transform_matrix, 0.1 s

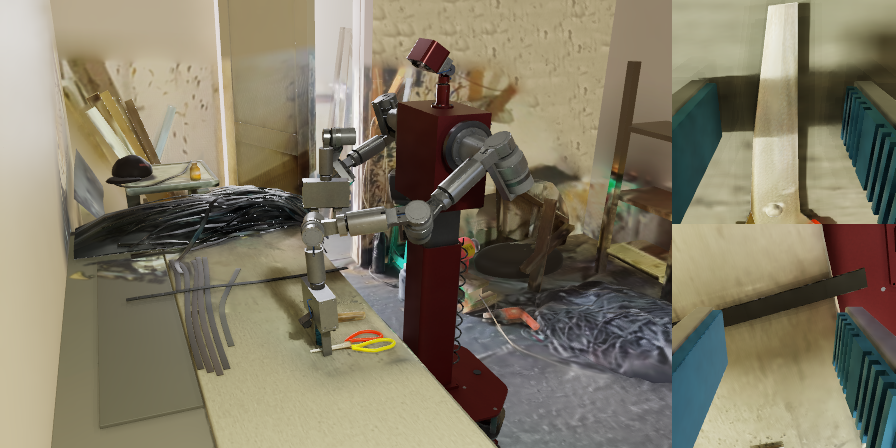R 341 -92 139, 1 0 -100, -97 26 -1, 39. L 510 372 15, -9 0 -100, 0 -100 0, 45. Camera 952 1677 842, -32 -88 -34, -94 34 0
right matrix: -0.259 -0.966 0.005 0.341 -0.966 0.259 -0.002 -0.092 0.001 -0.006 -1.000 0.139; gripper: 0.039
left matrix: 0.996 -0.003 -0.086 0.510 -0.003 -1.000 -0.003 0.372 -0.086 0.003 -0.996 0.015; gripper: 0.045

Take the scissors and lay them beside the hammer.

right gripper: 0.038
left matrix: 0.996 -0.003 -0.084 0.510 -0.004 -1.000 -0.002 0.372 -0.084 0.002 -0.996 0.026; gripper: 0.048
